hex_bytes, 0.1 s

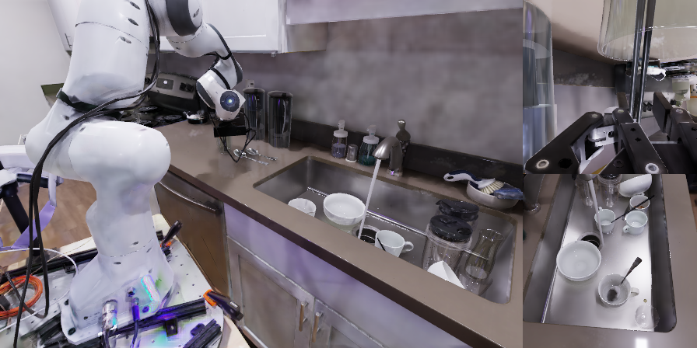R -187 307 1179, -23 40 89, -97 -3 -24, 30. Camera 467, -1 46 89, 100 2 0

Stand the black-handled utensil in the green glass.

8B87A570181987A7FCA9D
